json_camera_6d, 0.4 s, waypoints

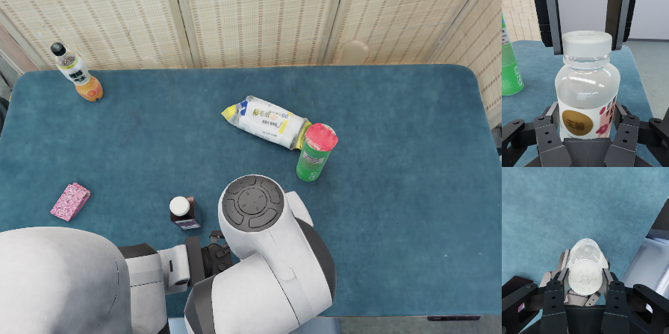R 10 164 677, 2 38 92, 42 83 -36, 37. L 8 199 758, 93 -7 35, 21 90 -39, 58. Camera 875, -2 -39 -92
{"right": {"position": [0.010, 0.164, 0.677], "rotation": [0.905, -0.400, 0.142, 0.424, 0.832, -0.357], "gripper": 0.037}, "left": {"position": [0.008, 0.199, 0.758], "rotation": [0.291, -0.435, -0.852, 0.211, 0.898, -0.386], "gripper": 0.058}}

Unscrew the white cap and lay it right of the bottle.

{"right": {"position": [0.010, 0.164, 0.676], "rotation": [0.223, -0.901, 0.373, 0.975, 0.198, -0.105], "gripper": 0.000}, "left": {"position": [0.007, 0.199, 0.759], "rotation": [0.292, -0.436, -0.851, 0.212, 0.897, -0.387], "gripper": 0.049}}
